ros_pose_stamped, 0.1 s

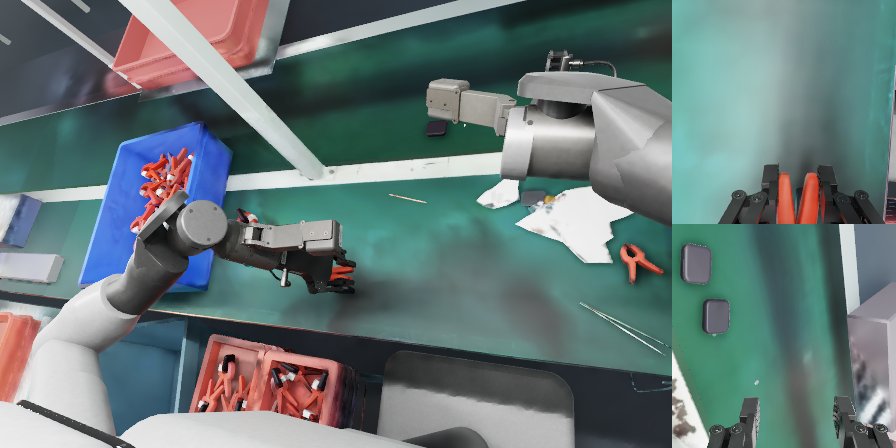R 542 -199 200, 75 1 -66, 66 -16 74, 45. L 298 104 102, 3 -45 -89, -100 -7 1, 24. Camera 154 -202 710, 31 47 -83, 16 -88 -44
right_pose: {position: {x: 0.5417, y: -0.1994, z: 0.2002}, orientation: {x: 0.694, y: 0.591, z: 0.316, w: 0.262}}
right_gripper: {position: 0.0454}
left_pose: {position: {x: 0.2979, y: 0.1037, z: 0.1019}, orientation: {x: 0.711, y: -0.664, z: 0.167, w: 0.160}}
left_gripper: {position: 0.0237}

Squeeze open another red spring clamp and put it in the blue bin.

right_pose: {position: {x: 0.5096, y: -0.1576, z: 0.1813}, orientation: {x: 0.695, y: 0.620, z: 0.302, w: 0.201}}
left_pose: {position: {x: 0.3136, y: 0.1661, z: 0.1105}, orientation: {x: 0.732, y: -0.636, z: 0.177, w: 0.170}}
left_gripper: {position: 0.0000}
